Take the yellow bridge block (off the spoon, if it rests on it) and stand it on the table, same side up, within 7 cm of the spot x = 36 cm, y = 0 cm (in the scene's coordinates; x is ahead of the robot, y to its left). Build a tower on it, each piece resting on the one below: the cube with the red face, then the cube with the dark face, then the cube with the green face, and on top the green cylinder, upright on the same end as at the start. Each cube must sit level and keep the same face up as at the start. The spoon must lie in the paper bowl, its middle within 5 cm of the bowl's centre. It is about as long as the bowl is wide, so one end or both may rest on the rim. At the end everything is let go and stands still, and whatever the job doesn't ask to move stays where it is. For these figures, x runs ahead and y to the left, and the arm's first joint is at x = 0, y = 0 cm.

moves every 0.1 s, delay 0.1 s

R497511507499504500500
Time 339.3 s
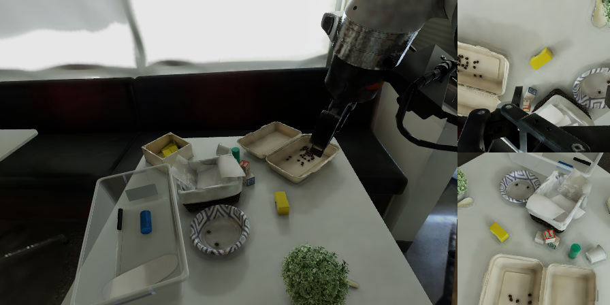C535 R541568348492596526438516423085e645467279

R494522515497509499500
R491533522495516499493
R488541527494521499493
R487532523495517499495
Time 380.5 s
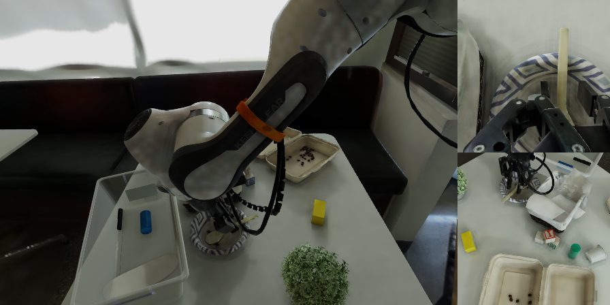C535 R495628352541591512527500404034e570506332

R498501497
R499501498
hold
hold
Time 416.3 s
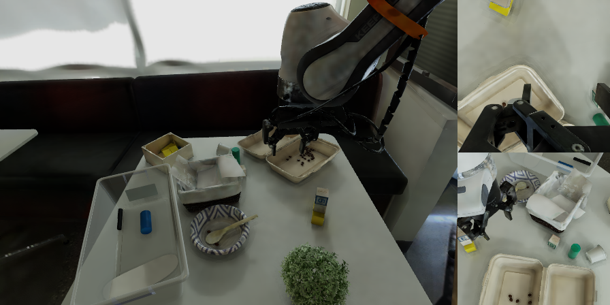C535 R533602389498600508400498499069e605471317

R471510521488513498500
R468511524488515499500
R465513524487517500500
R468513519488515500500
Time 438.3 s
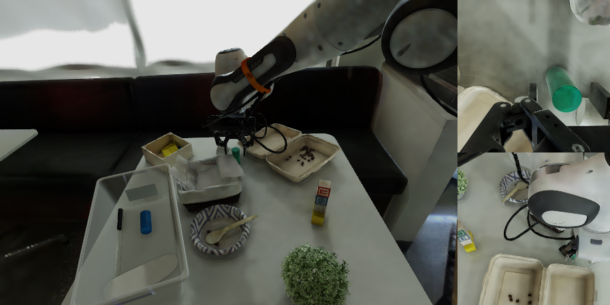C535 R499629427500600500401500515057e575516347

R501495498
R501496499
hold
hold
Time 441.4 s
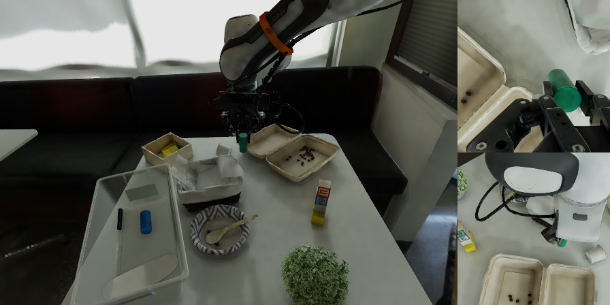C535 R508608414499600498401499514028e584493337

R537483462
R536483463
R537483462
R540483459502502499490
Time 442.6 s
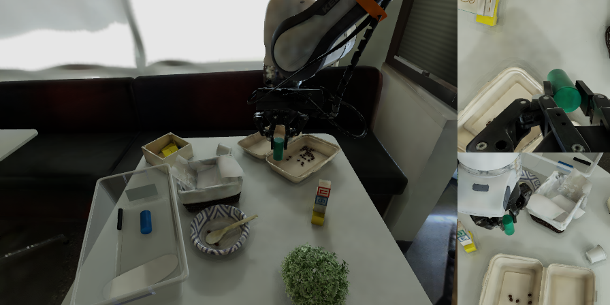C535 R532597386501600498401501512028e607471318

R531489467502503501490
R532489465502502501490
R534489463502502501490
R537490459502502501490
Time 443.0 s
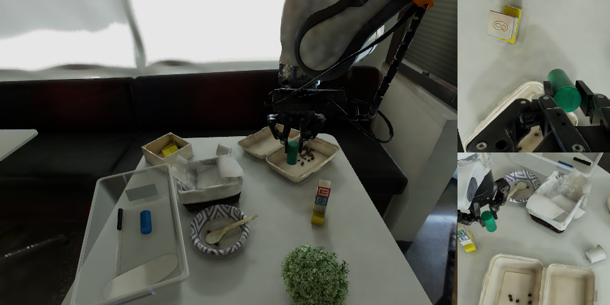C535 R538595379501600498401501512028e614467313

R530491466502503501490
R529494466502503502490
R527497468502503502490
R525499469502502502490
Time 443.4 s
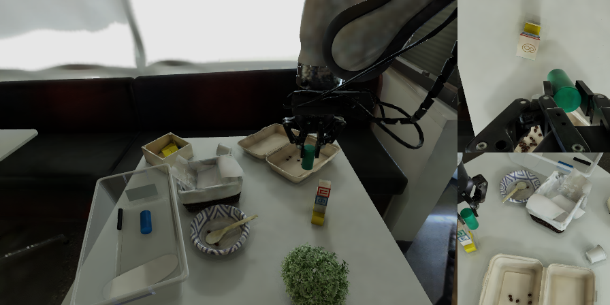C535 R547593370501600498401501512028e623465307

R523500471502502501490
R520499474502502501490
R515498481502502501490
R510502486502502502490
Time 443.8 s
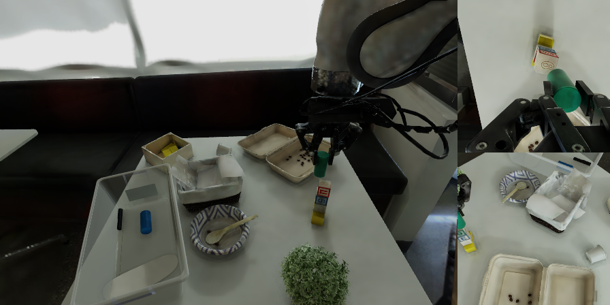C535 R551594365502600499401502512028e627464304

R507505491501503502490
R506508492501503501490
R505509493501503501490
R504510494
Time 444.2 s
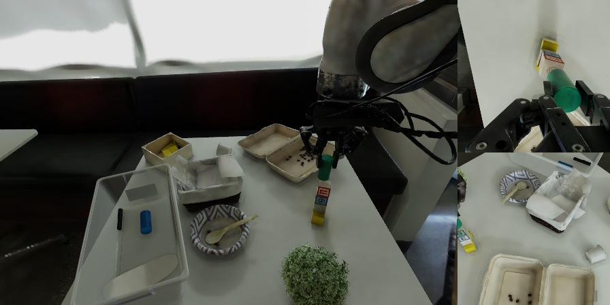C535 R552595364501600499401501512028e629464303

R503512495
R503510495
R502508496
R502506496
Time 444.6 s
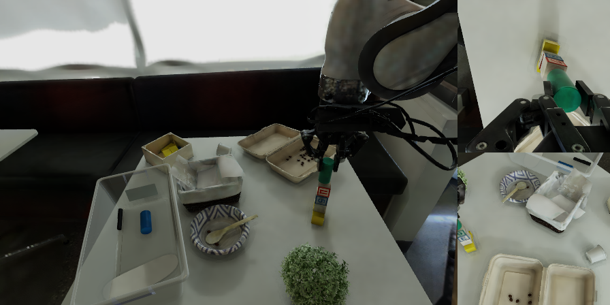C535 R552597363500600499401501512028e628464303

R501504497
R502504497
R502504497
R502503497
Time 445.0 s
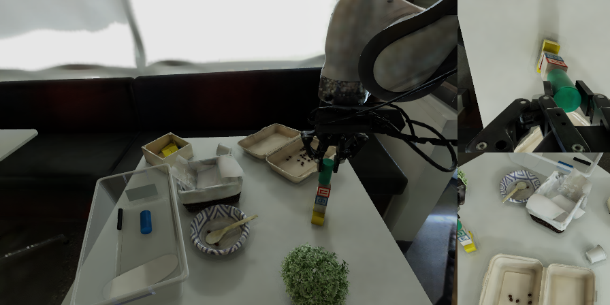C535 R553598363500600500401500513028e628464303

R501502497
hold
hold
R501499501
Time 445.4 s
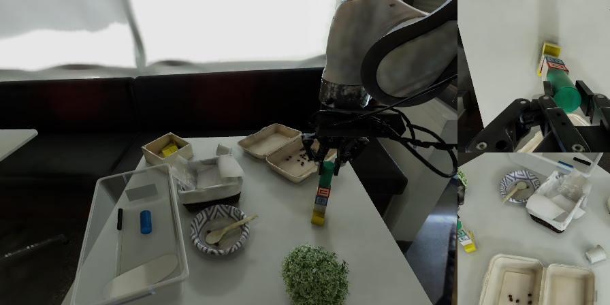C535 R553598362500600500401500515028e628464303

R501499501
hold
hold
hold
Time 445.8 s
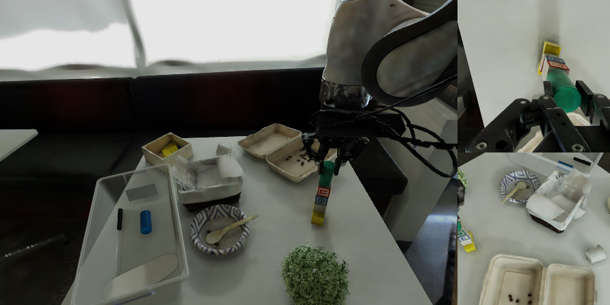C535 R553598362500600500401500515028e628464303

hold
R500499500500499500527
R500499500500499500527
R500499500500500500527
R500499500500500500519
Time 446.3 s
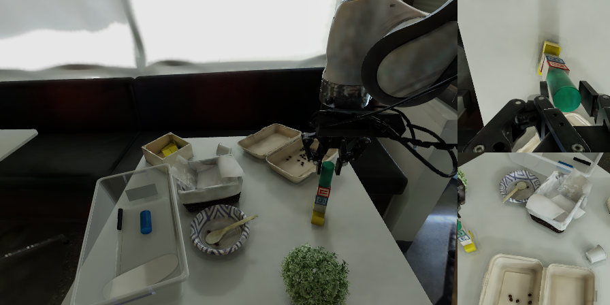C535 R553598362500600500401500515048e628464303

R500499500500500500510
hold
hold
hold
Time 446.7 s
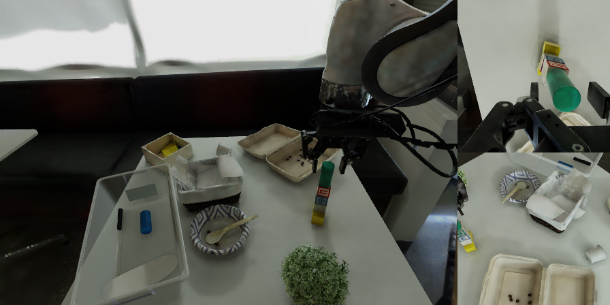C535 R553598362500600500401500515054e629464303

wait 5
R501485500
R501471500
R501454500
R501442500
R501454500
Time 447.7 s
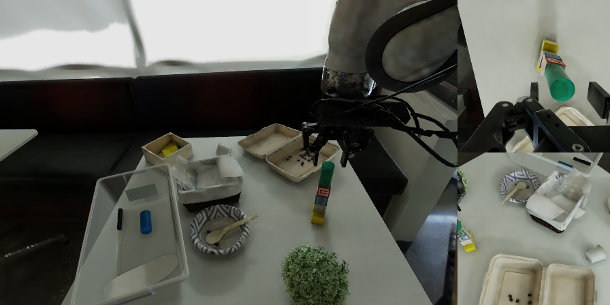C535 R553589362500600500401500514054e633464300

R501471499
R502489499
R502499499
R500502500
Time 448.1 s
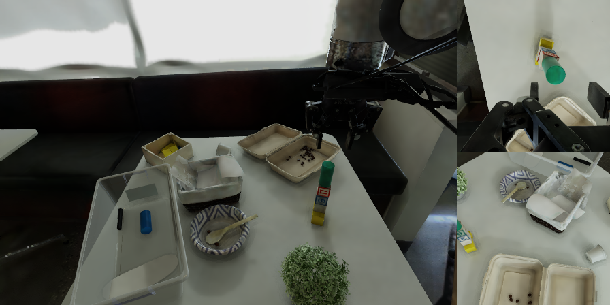C535 R553581362499600500401499514054e639464297

R500502501
R499501502
R499501503
R498501503
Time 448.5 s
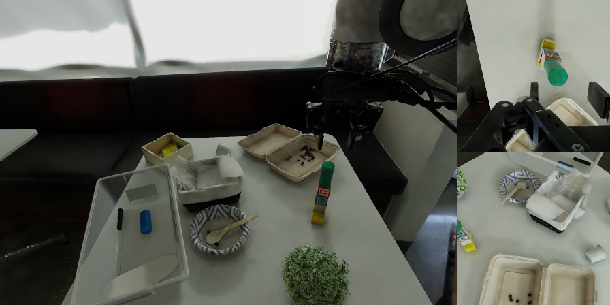C535 R553582362500600500401500514054e639464297

R498501502
hold
hold
hold
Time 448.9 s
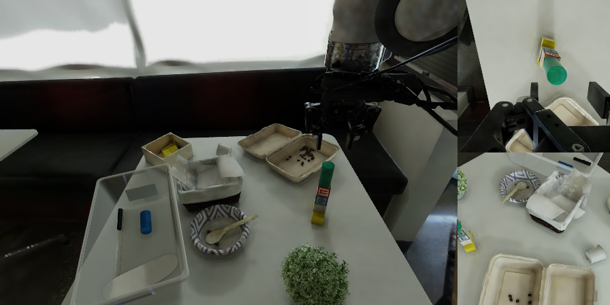C535 R553582362500600500401500515054e638464297

hold
hold
hold
hold
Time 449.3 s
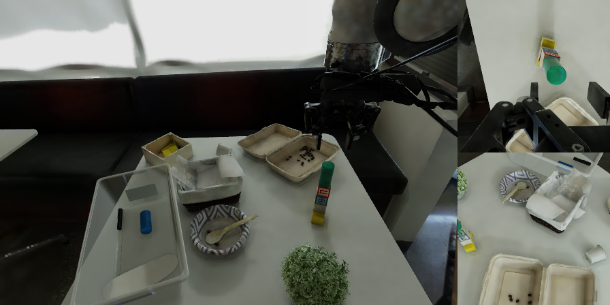C535 R553582362500600500401500515054e638464297

hold
hold
hold
hold
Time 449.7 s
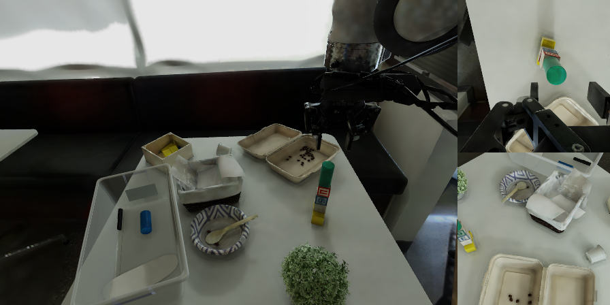C535 R553582362500600500401500515054e638464297

hold
hold
hold
hold
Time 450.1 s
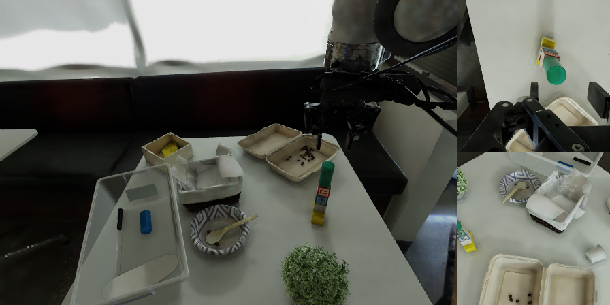C535 R553582362500600500401500515054e638464297

done
